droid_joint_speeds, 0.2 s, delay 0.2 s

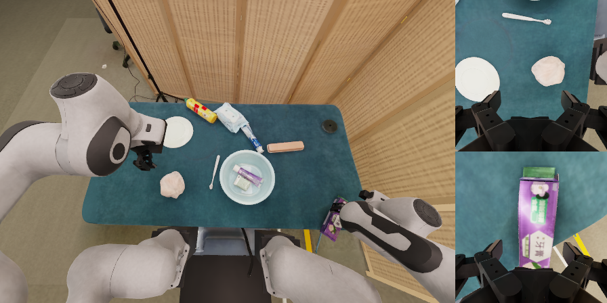R joints -17 -14 -48 -170 -29 155 -48, 164 -504 74, -4 3 -100, -55 -83 0, 85. L joints 1 -41 0 -153 0 113 45, 333 253 313, 1 1 -100, -100 0 -1, 85. Camera 142 -12 846, 37 3 -93, 5 -100 -1

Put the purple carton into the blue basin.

[0.27, 0.38, -0.16, -0.01, 0.43, 0.37, -0.28, 0.00, 0.00, 0.00, 0.00, 0.00, 0.00, 0.00, 0.00, 0.00]
